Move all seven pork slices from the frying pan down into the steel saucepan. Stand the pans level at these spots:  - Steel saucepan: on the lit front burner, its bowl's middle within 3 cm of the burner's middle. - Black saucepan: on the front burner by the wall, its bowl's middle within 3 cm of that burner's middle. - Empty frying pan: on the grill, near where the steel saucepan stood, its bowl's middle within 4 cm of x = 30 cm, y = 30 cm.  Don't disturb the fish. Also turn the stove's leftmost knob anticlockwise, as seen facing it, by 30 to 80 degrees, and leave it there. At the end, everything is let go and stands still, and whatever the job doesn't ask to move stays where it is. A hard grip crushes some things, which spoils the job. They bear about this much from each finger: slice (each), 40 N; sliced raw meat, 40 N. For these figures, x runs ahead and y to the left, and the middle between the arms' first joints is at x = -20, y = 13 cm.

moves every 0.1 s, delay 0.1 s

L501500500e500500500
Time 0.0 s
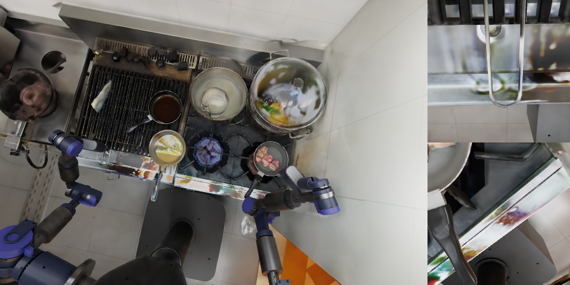C581 R585764241499600496560497420090e544754217 L354789286500600499598500479089e336775232

R497501500 L505501500500500501500e502500500
R497501500 L508500502501499503500e503499502
R498501500 L511499503503499505500e504498503
L514499504504499507500e504498504
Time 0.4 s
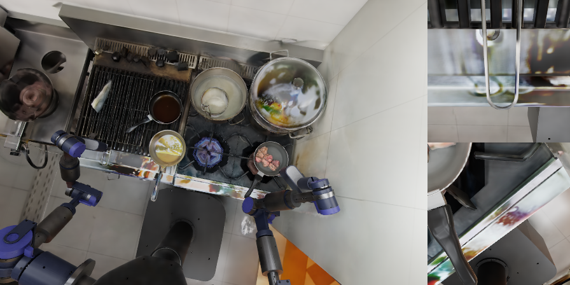C581 R585764242499600496560497420090e544754217 L355789287496600501598504481089e336775234

L518498505505498508500e506497505
L521496505507498508500e507496507
L524495505509498509500e508495507
L527495505510497510500e509495508
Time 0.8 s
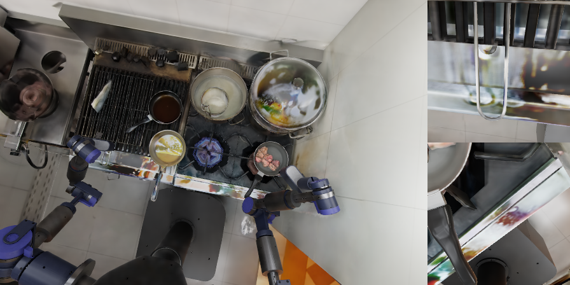C581 R585764241499600496560497420090e544754217 L362786289484598511597518486089e338773236

L530494505512498509500e510494509
L532493504514498509500e511494508
L534493502516498508500e512494508
L537493500518500507500e512494508
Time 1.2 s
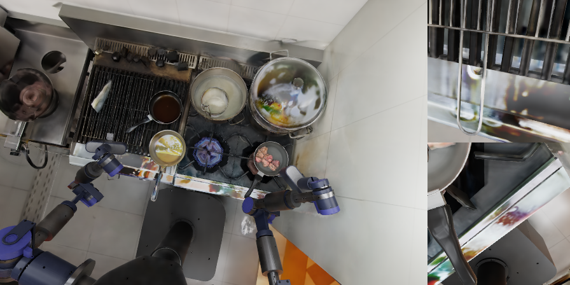C581 R585764241499600496560497420090e544754217 L372783291471592526595531495089e342771240

L538493498519501506500e513494507
L540493495520501504500e515494507
L541494492521502502500e515494507
L542495489521504501500e515494506
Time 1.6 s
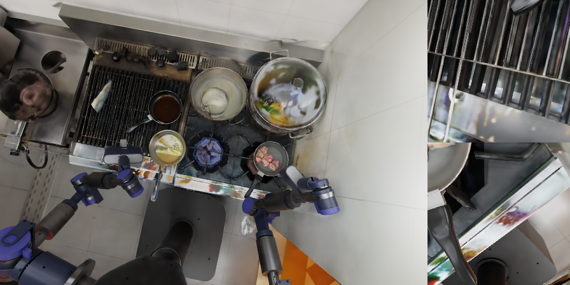C581 R585764241499600496560497420090e544754217 L390779291464576553592538508089e347768244

L542496486521505499500e515494505
L541497483521507497500e515495504
L539499479521508496500e514495503
L538501477519509495500e515496503
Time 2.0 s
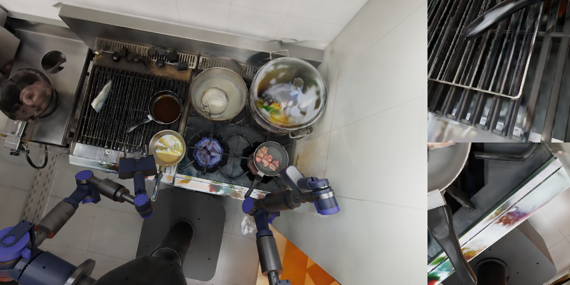C581 R585764241499600496560497420090e544754217 L406777285470556577594531513089e353765246

L536502475517510494500e514496502
L533504473516511493500e513497501
L529506471515512493500e511498500
L526507471512513492500e510498500
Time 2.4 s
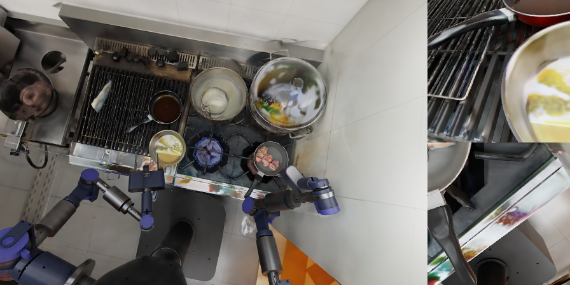C581 R585764241499600496560497420090e544754217 L420778274487536592598519506089e358763247

L523508472510513492500e509498500
L519509473509512493500e509499499
L516509475507511494500e509499499
L513509477505510495500e508499499
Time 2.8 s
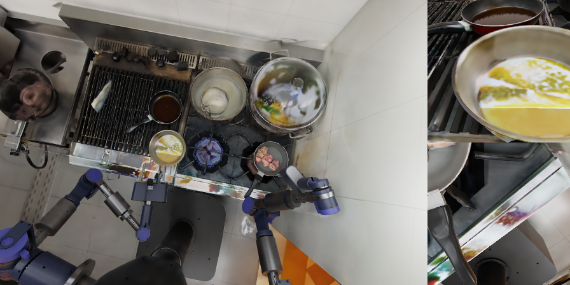C581 R585764241499600496560497420090e544754217 L428780264505523597599508493089e362763247

L510508480504509496500e506500498
L508507484503507496500e505500498
L506506488502505497500e504500498
L504504493501503499500e503501499
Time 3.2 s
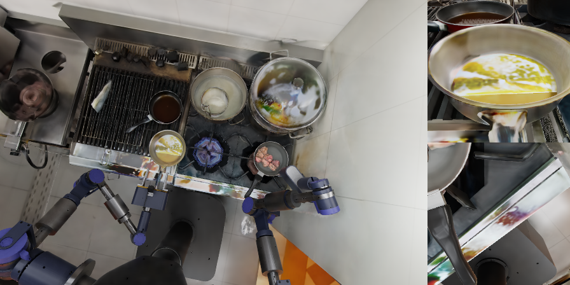C581 R585764241499600496560497420090e544754217 L432783256519516597598501480089e364762248

L502502496e501501499
L502501498
L502501499
L502501499
L501501498
hold
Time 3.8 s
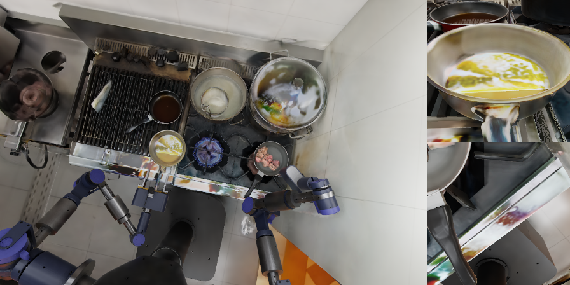C581 R585764241499600496560497420090e544754217 L433784255521515597598500478089e364762247

hold
hold
L497505500496502501472
L494509501492504503472
L492511501491505503488
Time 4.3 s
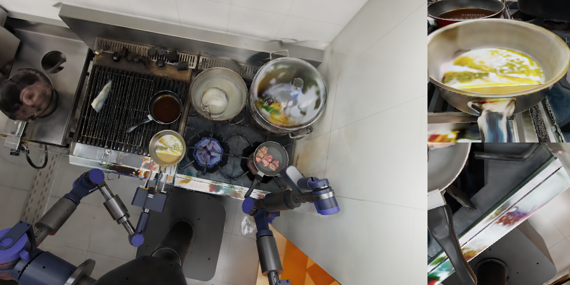C581 R585764241499600496560497420090e544754217 L433785254524519595597500476069e362762248

L492511501491505503500
L495512500494503502500e479503500
L498513499498502501500e484508494
L498515497498501501500
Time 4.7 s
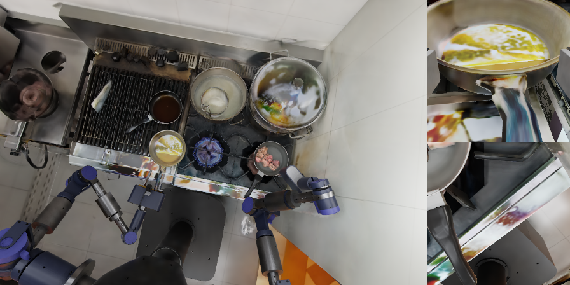C581 R585764241499600496560497420090e544754217 L430789255528529591595500470062e355762251

L498515498
L499510499
L500504499500500500460
L500501499500500500460e495503497
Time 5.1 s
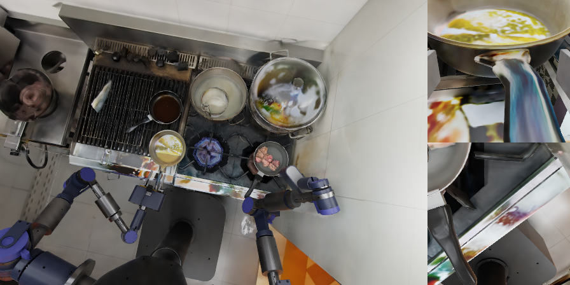C581 R585764241499600496560497420090e544754217 L430794254529530591595501470053e352763249

L500500500500501500460e494503497
L499501500499500500473
L500500500500500500476
L500500499500500500476
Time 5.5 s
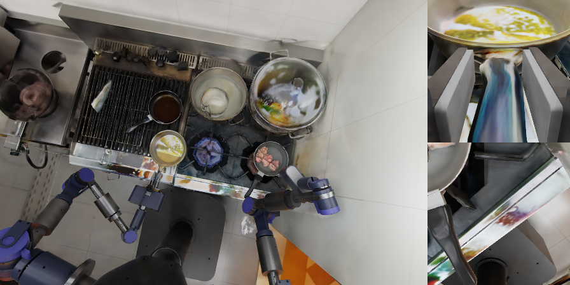C581 R585764241499600496560497420090e544754217 L430794254529531591595501469025e351764248

L500500500500500500476
L501490501503500499490
L502480503506500498490
L511467512510500497490
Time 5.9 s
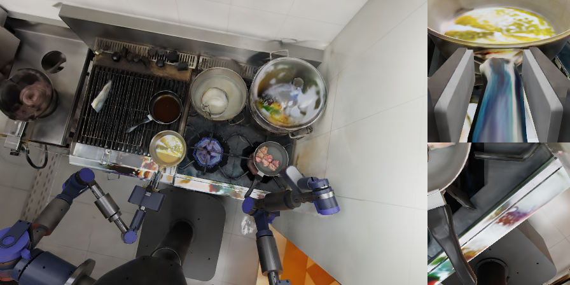C581 R585764241499600496560497420090e544754217 L430793254529529591595502469025e352764248

L518459520512500496490
L512473513508500497490e506495505
L504491504e498501499
hold
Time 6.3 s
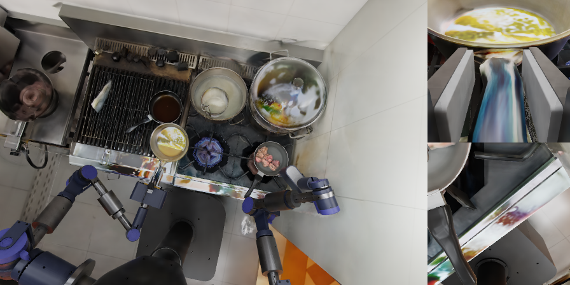C581 R585764241499600496560497420090e544754217 L435781259530516594595501469025e356761251

hold
hold
L505499500499501499490e503498502
L518500498498503499490e515492506
L535500497497505498490e531484510
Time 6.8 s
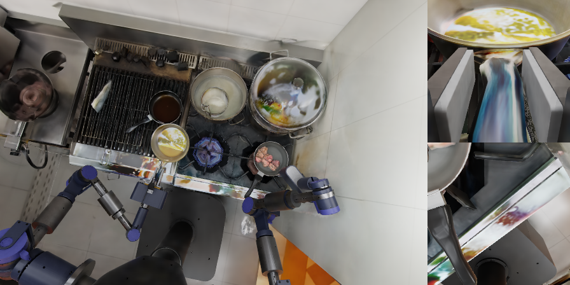C581 R585764241499600496560497420090e544754217 L436781259531517593595501468025e358760252

L550499494497508498490e544475513
L558498492496509498490e553466514
L560496491496509499490e558457513
L558495490497509499490e560451509
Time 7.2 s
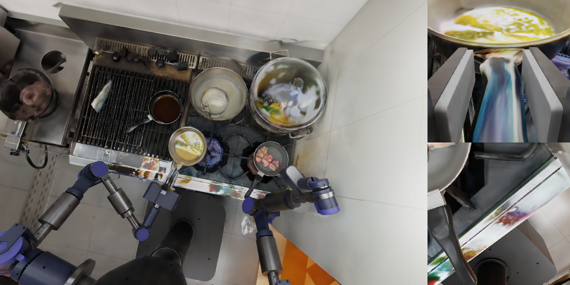C581 R585764241499600496560497420090e544754217 L457782256542522588591496458025e375749256

L552494492498507500490e558447505
L543493495499505501490e553447499
L535493497499503501490e546450496
L526493500500502502490e537457493
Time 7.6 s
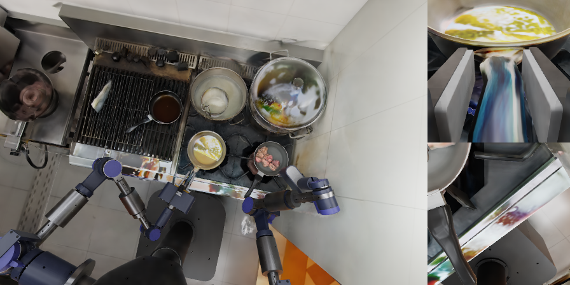C581 R585764241499600496560497420090e544754217 L476781253549526583587494451025e398729258

L517494502e527467493
L510496502e516480495
L504498500e507492497
hold
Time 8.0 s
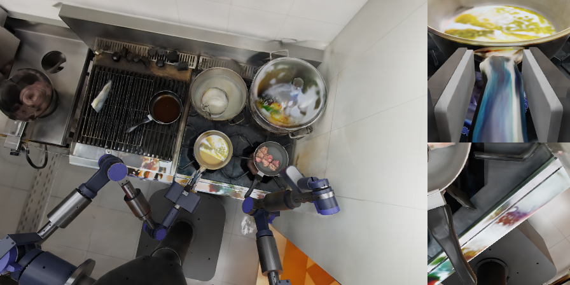C581 R585764241499600496560497420090e544754217 L483779254550526583586496450025e408717255

hold
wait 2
L501503499499494502490
L502508499497488504490
L503511497496486505490
